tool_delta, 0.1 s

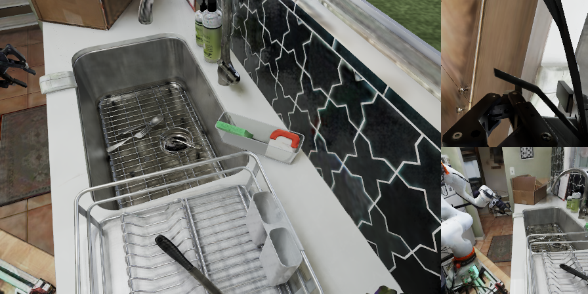R -603 636 824, 55 79 29, 66 -62 43, 48. Camera 920, 0 76 65, 100 0 0

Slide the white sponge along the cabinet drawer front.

R486506517480491511499
